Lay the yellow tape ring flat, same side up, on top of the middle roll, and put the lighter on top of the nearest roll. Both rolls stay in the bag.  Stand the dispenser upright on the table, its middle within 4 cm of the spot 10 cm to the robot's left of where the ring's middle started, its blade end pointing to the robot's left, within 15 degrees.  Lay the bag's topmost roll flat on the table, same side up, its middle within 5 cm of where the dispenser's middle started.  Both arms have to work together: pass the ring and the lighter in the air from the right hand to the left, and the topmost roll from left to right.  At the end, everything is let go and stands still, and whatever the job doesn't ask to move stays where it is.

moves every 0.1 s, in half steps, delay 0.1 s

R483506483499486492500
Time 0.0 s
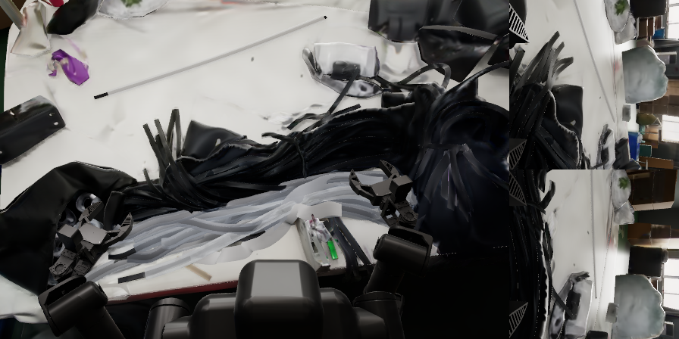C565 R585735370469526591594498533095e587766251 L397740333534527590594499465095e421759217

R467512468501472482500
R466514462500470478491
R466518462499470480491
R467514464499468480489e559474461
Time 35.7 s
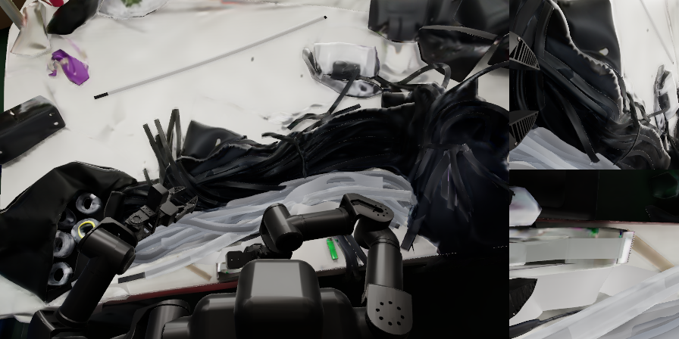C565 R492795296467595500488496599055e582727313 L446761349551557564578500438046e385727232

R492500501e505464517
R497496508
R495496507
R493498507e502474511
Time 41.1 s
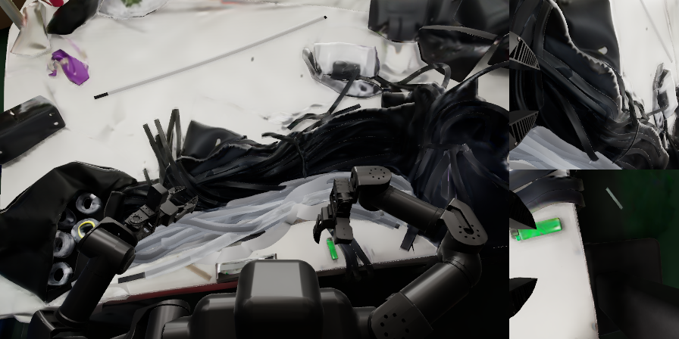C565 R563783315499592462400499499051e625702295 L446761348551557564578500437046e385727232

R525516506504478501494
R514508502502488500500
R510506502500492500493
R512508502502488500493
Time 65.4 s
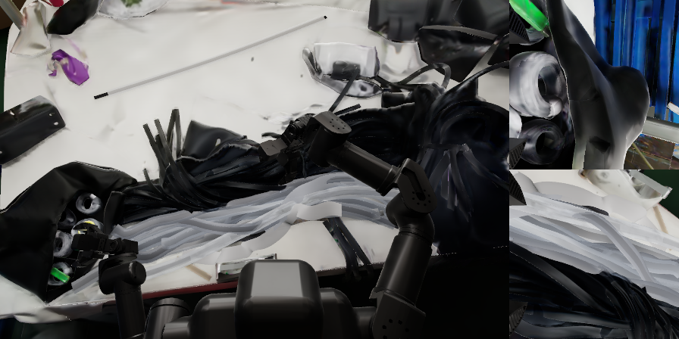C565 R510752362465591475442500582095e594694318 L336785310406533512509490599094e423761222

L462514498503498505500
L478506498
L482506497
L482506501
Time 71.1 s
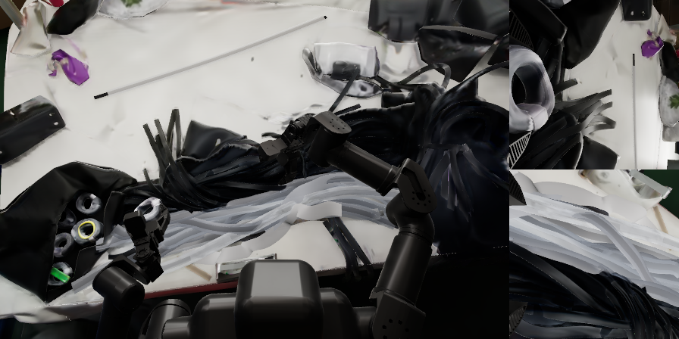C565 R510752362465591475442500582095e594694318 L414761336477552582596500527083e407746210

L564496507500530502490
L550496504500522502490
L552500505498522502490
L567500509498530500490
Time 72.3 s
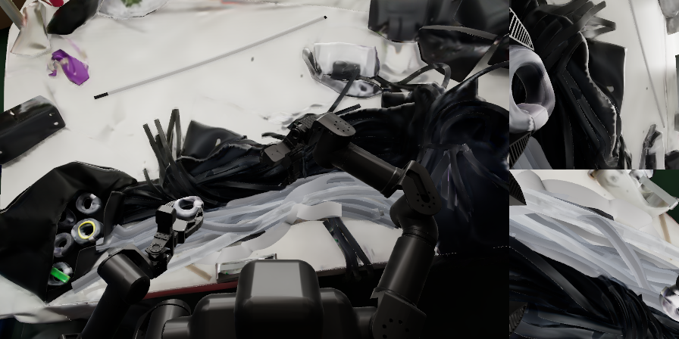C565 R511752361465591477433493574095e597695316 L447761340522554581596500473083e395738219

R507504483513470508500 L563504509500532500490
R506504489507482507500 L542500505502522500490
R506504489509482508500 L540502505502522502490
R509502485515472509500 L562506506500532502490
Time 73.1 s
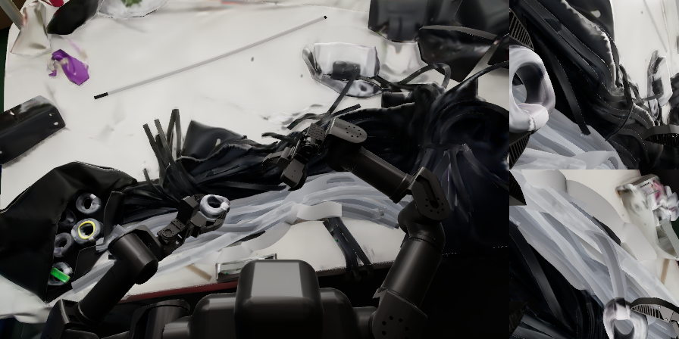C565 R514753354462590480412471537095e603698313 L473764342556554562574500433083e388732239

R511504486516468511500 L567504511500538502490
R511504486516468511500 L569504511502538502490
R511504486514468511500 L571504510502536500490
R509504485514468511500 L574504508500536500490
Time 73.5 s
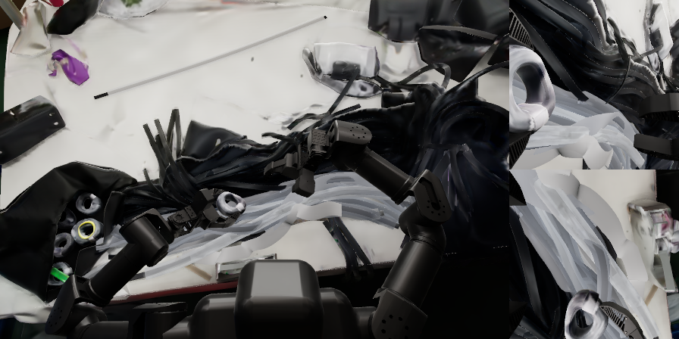C565 R517753351459589482409461511095e604700313 L487765343571555544553500415083e390735253

R505506485514472511500 L567504509500532502490
R501506484513476508500 L557502510500528500490
R500506486509480506500e496518499 L545502508500524500490
R499504494503490505500e496516499 L523502508502512500490
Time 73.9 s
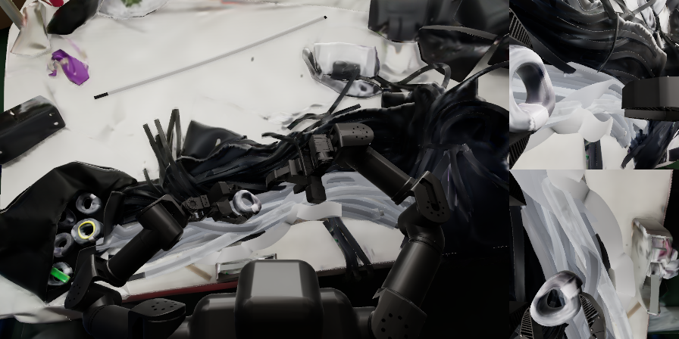C565 R518754348457589483411455490095e604702313 L499766344579555528534499406083e396738264

R487510492502494502500 L519498505502508500490
R481512491504494503500 L524500504500510502490
R480512487504494503500 L526500504500512500490
R486510488502494502500 L517500505500510500490
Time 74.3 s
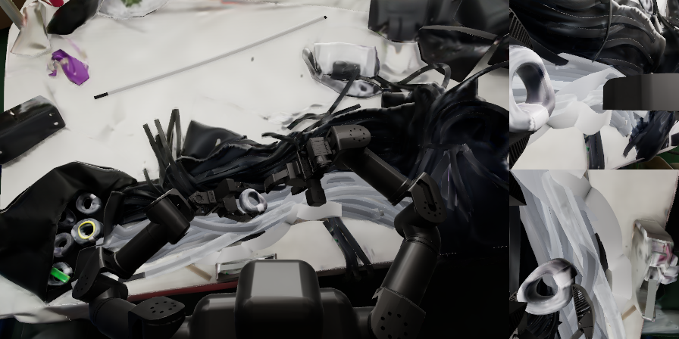C565 R515757347457588483412454486095e602704313 L504767344580555522527500404083e399739269

R486508489 L513502504500506500490
R487508492500496500500 L513498504502506500490
R489508494502496500500 L512500502
R491508494 L510498502502504500490
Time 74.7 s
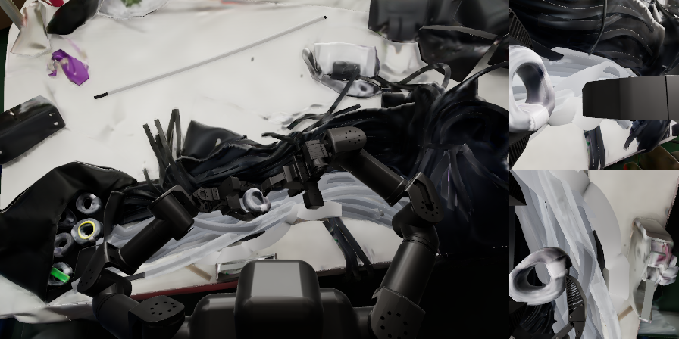C565 R513758345457588483413454483095e602705313 L506767345581555519523500403083e401739272

R491506492 L510500502500506500490
R489506492502496502500 L512498504
R493504495 L508498503
R497500495
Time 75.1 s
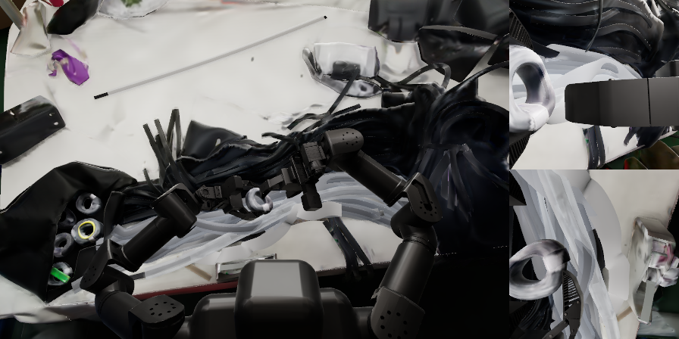C565 R512759344456588483414453481095e601706313 L508767345582555516520499402083e402739273

hold
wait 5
R474514498498500500500
R456526497
R456528497496498499500
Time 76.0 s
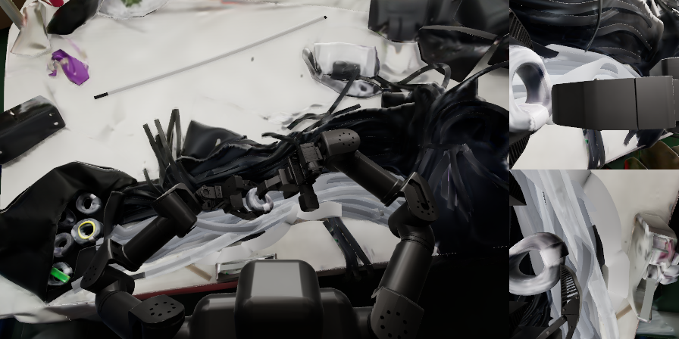C565 R507761344456588482414453480095e598707314 L508767345582555517520500402083e402739274

R471522501
R482522499
R490524498
R492522497
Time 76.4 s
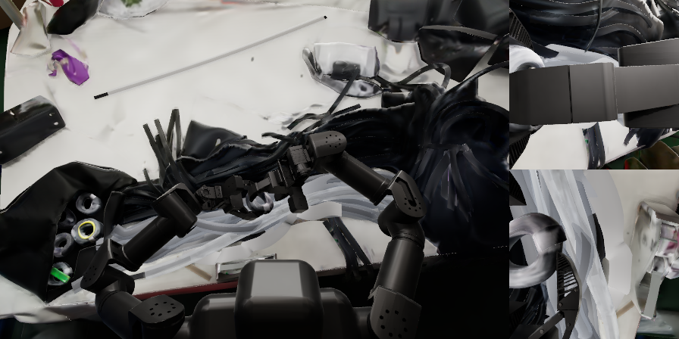C565 R502766343456588480414453480095e594709316 L508767345582555517520500402083e402739274

R494518497
R496516499
R494514499
R496514499
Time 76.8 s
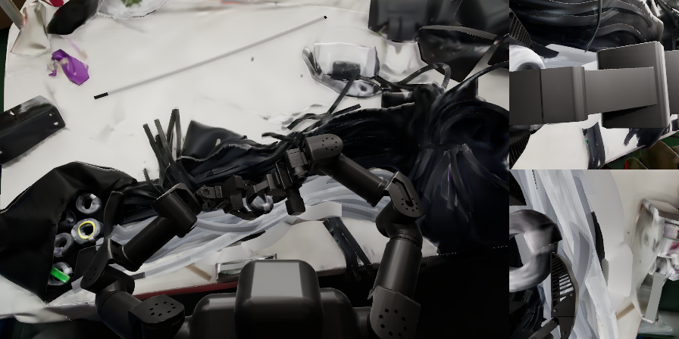C565 R501768343456588480414453480095e593711316 L508767345582555517520500402082e402739274

R496514499
R496514499
R498508500500502498460
R502504500500502498460
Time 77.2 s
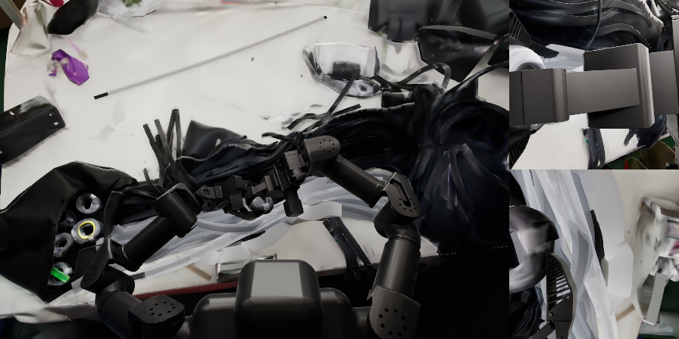C565 R500770342456588481414453481091e592712316 L508767345582555517520500402082e402739274

R502502500500500500460
R498500500498500500464
R498500500498500500464
R498500500500500500464
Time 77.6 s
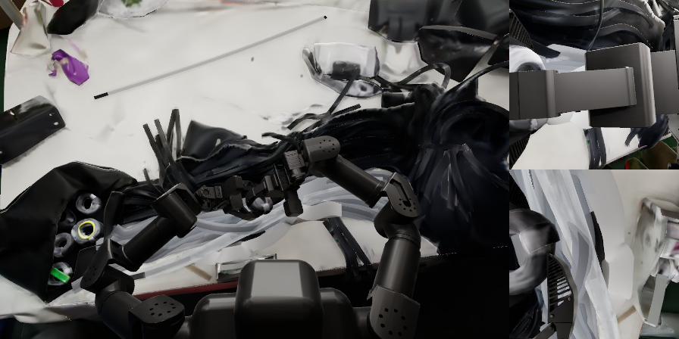C565 R500771343457588480413454481082e592712316 L508768345581556517520500402082e402739274

hold
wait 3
L502498500500502500514
L500498500500502500512
L500498500500500500510
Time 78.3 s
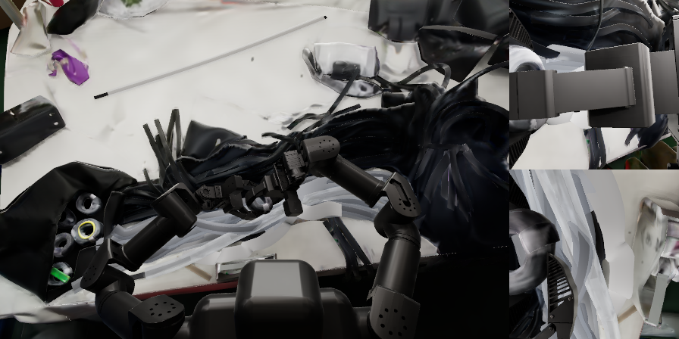C565 R500770342457588480414453481082e592712316 L509766345582555516519500402089e402739274

L494508499498500502505
L494508499
L496508499
L498504500
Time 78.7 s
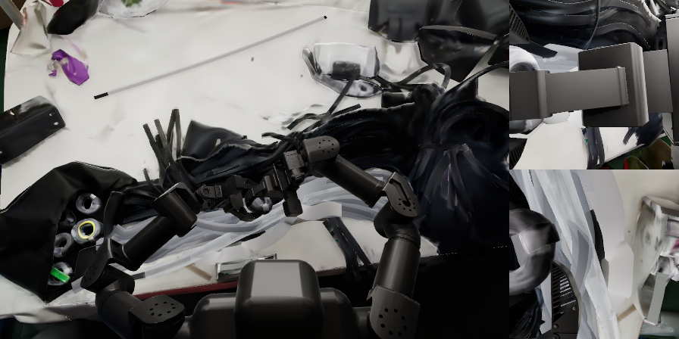C565 R500770342457588480414453481082e592712316 L508767345582555516519500402094e401738273

hold
L474486496
L451468490
L442458492
R527508486499506494490 L442466496
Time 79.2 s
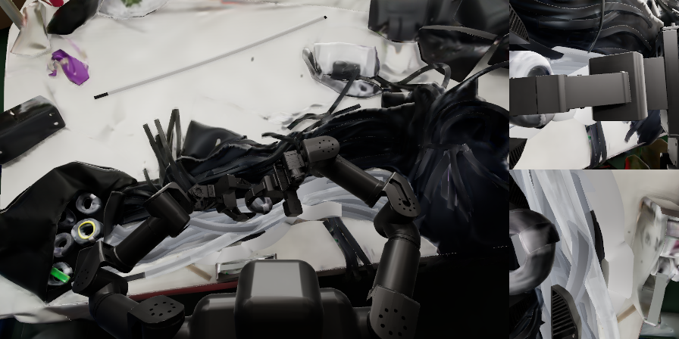C565 R500770342457588480413454481082e594712315 L500762344582556516519499402094e397735270

R553514472498512488490 L437472502
R560514465496512485490 L438476506
R557512463496512485490 L435482512
R559514463498512486490 L433488515
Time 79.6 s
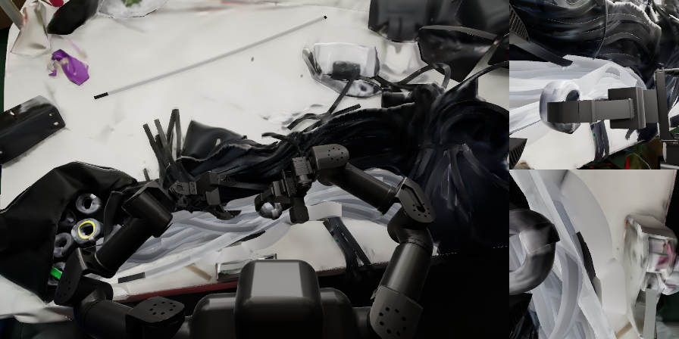C565 R512773337465592483408463491082e603711311 L487757344582556515519500402094e390729265

R557514465498512486490 L432490517
R557514465496512485490 L462494510
R559514463496512485490 L489498504e501506494
R557514465496512485490 Le505510497
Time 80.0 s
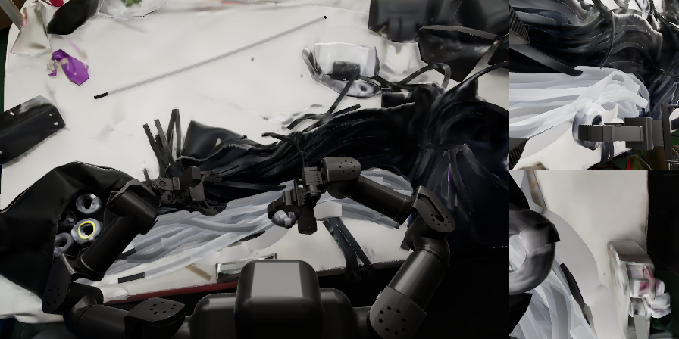C565 R524776331474595485404473500082e613711304 L478756347581556516519500402094e388726263

R557514465498512488490e541506462 L502498498
R559518463498514488490e541508458
R552518466496512487490
R548524467498512489490
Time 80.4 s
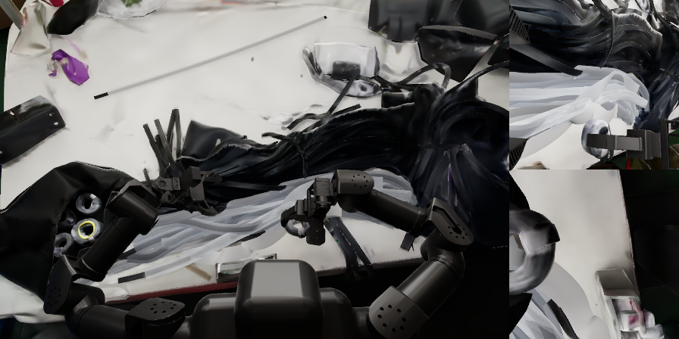C565 R537780324482597485402483510082e622711296 L479756346582556516519500402094e388726262

R548534467498514489490
R542534468497512491490
R531542471499510496490
R529554472498512498490
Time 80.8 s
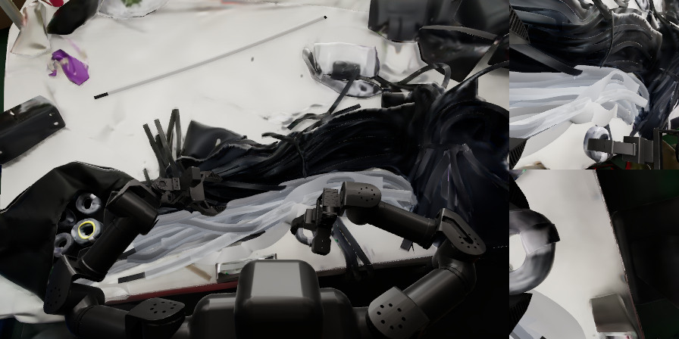C565 R545787319486598486402489519082e627711289 L479756346582556516519500402094e388726262

R524546476498510498490
R517540481498508500490
R515538484500508500490
R515538484498508500490
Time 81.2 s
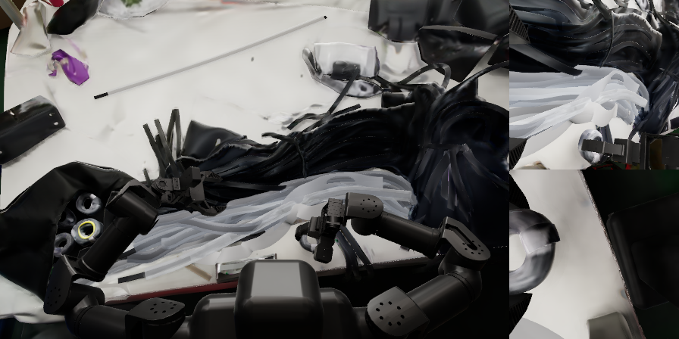C565 R550796315486598487404490526082e630712285 L479756346582556516519500402094e388726262

R511530486498506502490
R510522491
R507518497
R500518500
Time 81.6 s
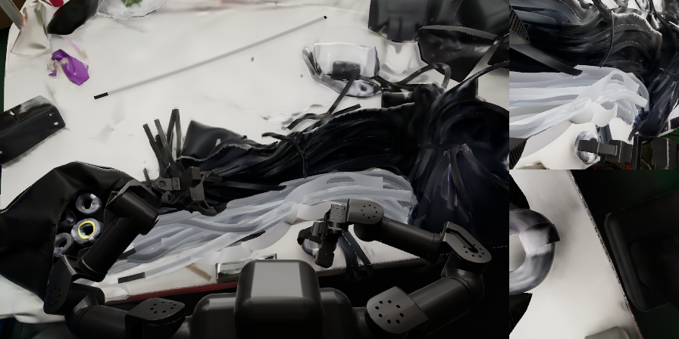C565 R551801313485598486405490529082e630713283 L479756346582556516519500402094e388726262

R498516500
R498514500
R500512500
R500512498
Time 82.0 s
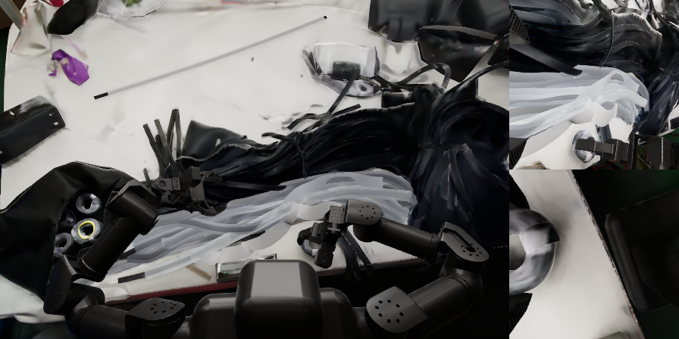C565 R551804313485598486405490529082e630714283 L479756346582556516519500402094e388726262

R498512500
R498510500
R498506500500500500514
R500504500500500500514
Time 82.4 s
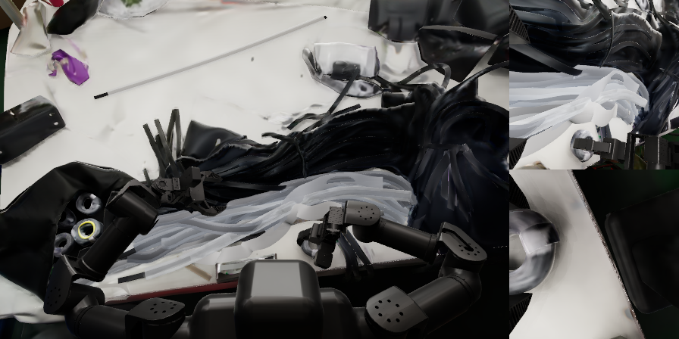C565 R551805313486598486405490529082e630714283 L479756346582556516519500402094e388726262

R500502500500500500512
R500502500500500500507
hold
hold
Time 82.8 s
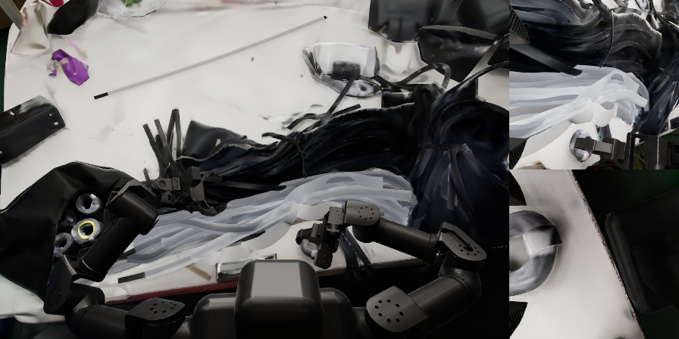C565 R551805313486598486405490529095e630714283 L479756346582556516519500402094e388726262

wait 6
R502460502
R503420505
R504398513
R504400511
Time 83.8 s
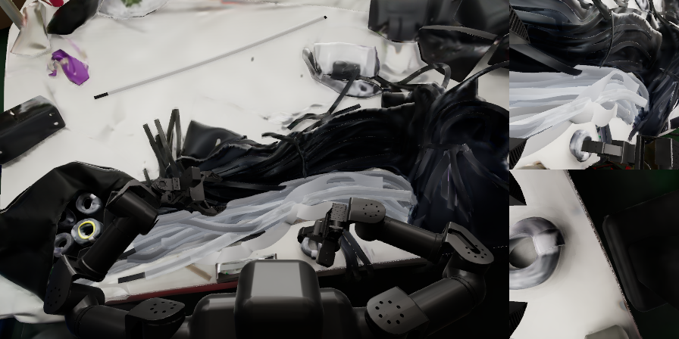C565 R552793313486598485405491529095e632710282 L479756346582556516519500402094e388726262

R504402511
R504400511
R503440509
R501480506
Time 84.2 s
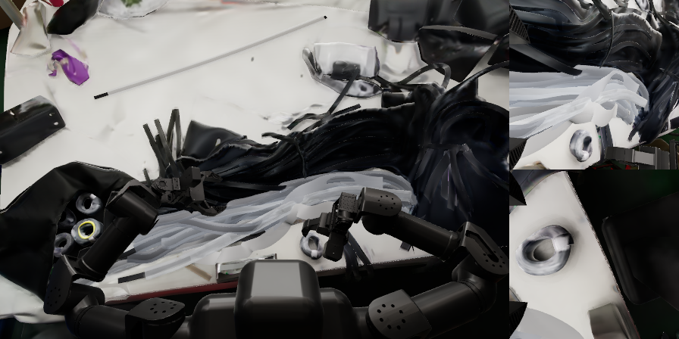C565 R553776315485598486405490529095e634705280 L479756346582556516519500402094e388726262

hold
hold
hold
hold
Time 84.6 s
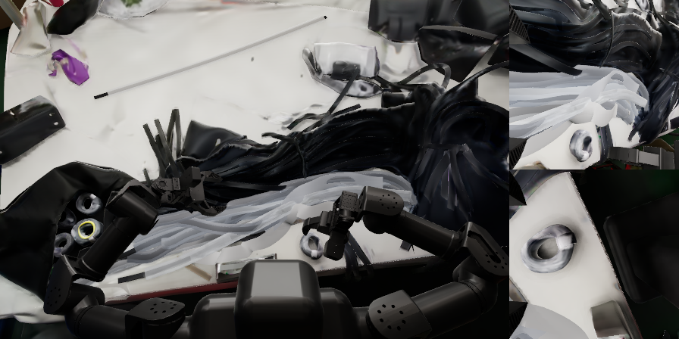C565 R553776315485598486405490529095e634704280 L479756346582556516519500402094e388726262

hold
hold
hold
hold
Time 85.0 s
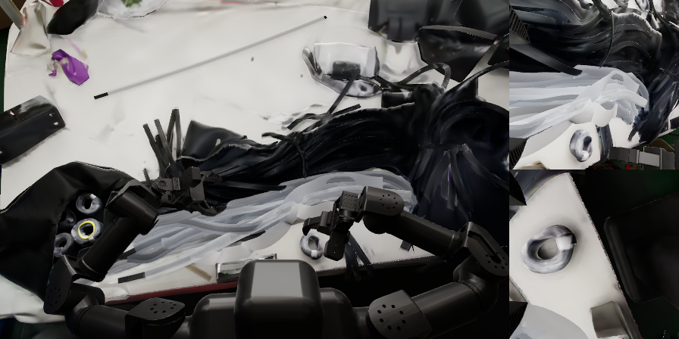C565 R553776315486598486405490529095e634704280 L479756346582556516519500402094e388726262

hold
hold
hold
hold
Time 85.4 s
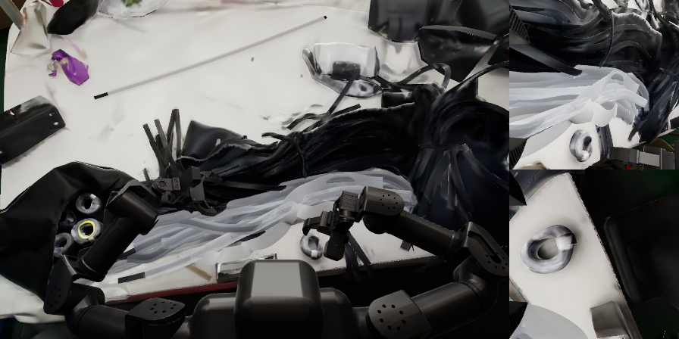C565 R553776314486598486405490529095e634704280 L479756346582556516519500402094e388726262

done
